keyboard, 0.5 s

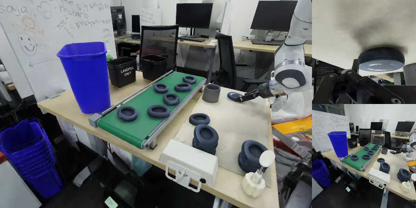R 491 438 778, -47 64 61, -80 -1 -60, 89. Camera 465, 0 53 85, 100 0 0

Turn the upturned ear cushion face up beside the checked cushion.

> a1 f2 w2
